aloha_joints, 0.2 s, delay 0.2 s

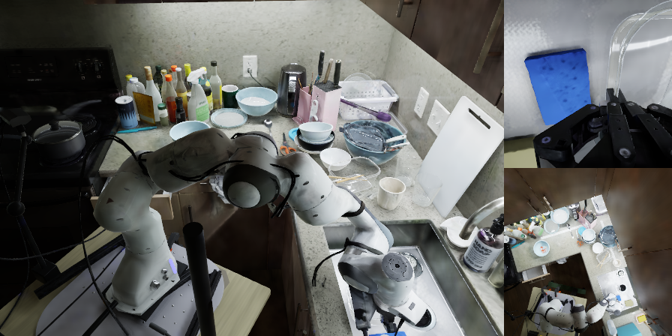R joints -71 57 -3 -88 30 151 -34, 214 -683 -97, 23 -8 -97, 88 45 17, 4. Camera -475 -581 919, 71 35 -61, 45 -89 0
[-1.242, 1.002, -0.058, -1.541, 0.530, 2.629, -0.592, 0.04]

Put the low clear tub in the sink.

[-1.252, 1.047, -0.041, -1.479, 0.527, 2.636, -0.624, 0.30]
